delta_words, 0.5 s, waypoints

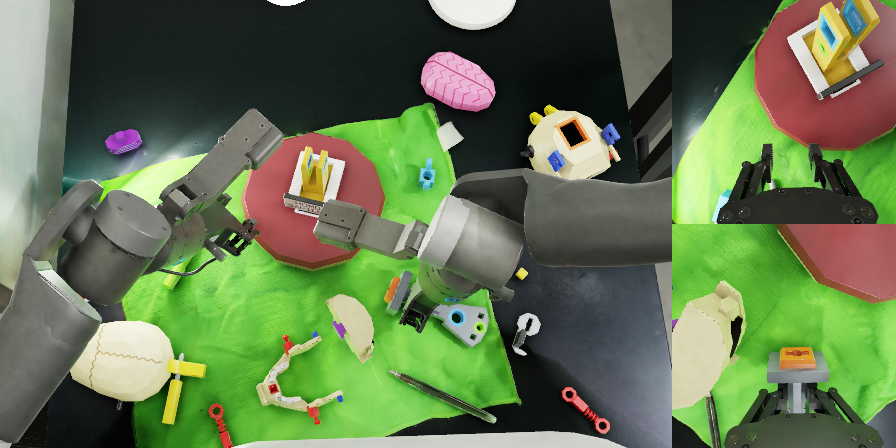R 91 876 189, -9 100 4, 39 0 92, 16. L -115 839 281, 25 88 41, 73 10 -67, 34. Camera 891, 0 95 31, 100 0 0

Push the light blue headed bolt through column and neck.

R right 0 close 16 L left 64 down 2 away 7 tipnear 24 cw 13 tipleft 22 close 1
